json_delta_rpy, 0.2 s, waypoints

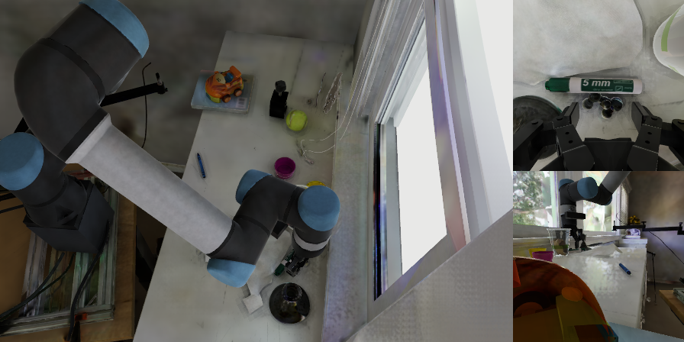R 655 -109 27, 0 0 -100, 56 83 0, 61. Camera 567 -425 933, -4 52 -85, 100 8 0

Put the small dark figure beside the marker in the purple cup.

{"arm": {"position": {"x": -0.3, "y": 0.1, "z": -7.2}, "rotation": {"roll": 0.2, "pitch": -0.1, "yaw": -0.3}, "grip": 0.24}}
